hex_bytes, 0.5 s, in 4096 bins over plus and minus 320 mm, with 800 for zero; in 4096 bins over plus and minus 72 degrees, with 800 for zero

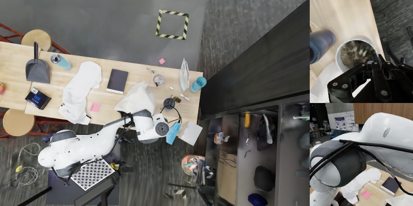R 31 1130 -21, 1 100 0, -47 0 -88, 6. Camera 1397, -1 99 13, 100 1 0

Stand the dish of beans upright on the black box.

63C6798257F77FD70FFFF
